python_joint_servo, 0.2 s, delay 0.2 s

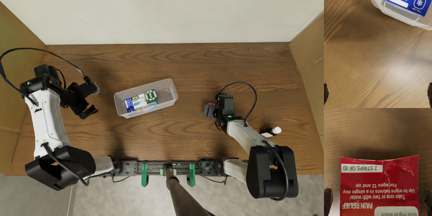R joints 2 81 29 -7 4 7, 299 -256 31, 49 -6 -87, -14 -99 -2, 89. L joints 26 89 84 -78 14 77, 278 349 202, 21 -16 -96, -76 -65 -5, 94. Camera 42 19 838, 32 1 -95, 0 -100 -1
right.servo_j([0.033, 1.420, 0.503, -0.123, 0.067, 0.131])
right.gripper.move(0.089)
left.servo_j([0.457, 1.552, 1.467, -1.359, 0.251, 1.341])
left.gripper.move(0.094)

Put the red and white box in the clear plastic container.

right.servo_j([0.039, 1.445, 0.505, -0.119, 0.081, 0.139])
right.gripper.move(0.075)
